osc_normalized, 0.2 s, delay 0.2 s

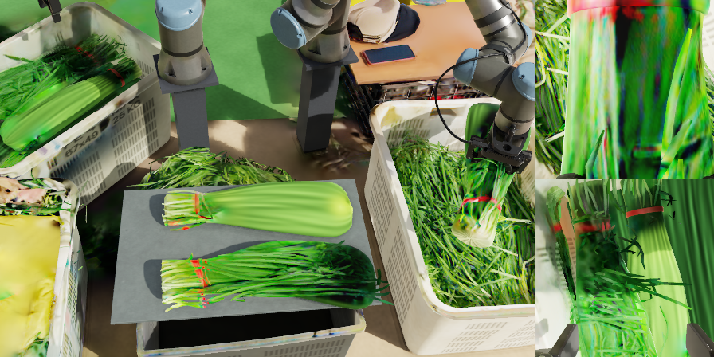R -254 -554 487, 0 1 -100, 92 39 0, 87. L 567 444 422, 0 2 -100, -63 -78 -2, 66. Camera 1280 -354 1481, -61 19 -77, 27 96 3

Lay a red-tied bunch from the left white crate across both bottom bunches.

[0.000, 0.000, 0.000, 0.000, 0.000, 0.000, -0.99, 0.007, -0.016, -0.005, 0.005, -0.001, -0.028, 0.38]
